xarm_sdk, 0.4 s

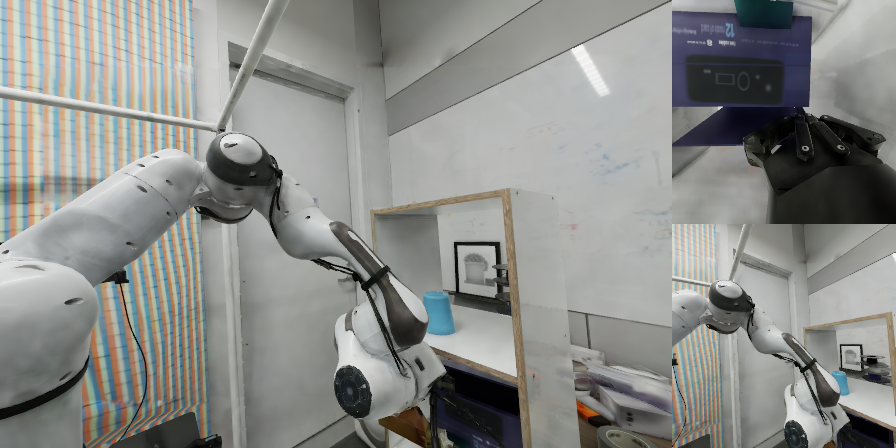R 688 -71 -115, 91 20 -36, -22 98 -1, 0. Camera 153 -453 247, 56 83 4, 83 -56 -7
arm.set_servo_cartesian([687.8, -71.5, -114.6, -179.0, 69.1, -166.4])
arm.set_gripper_position(0)

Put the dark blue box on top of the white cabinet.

arm.set_servo_cartesian([691.0, -71.7, -123.7, -180.2, 68.5, -168.1])
arm.set_gripper_position(2)
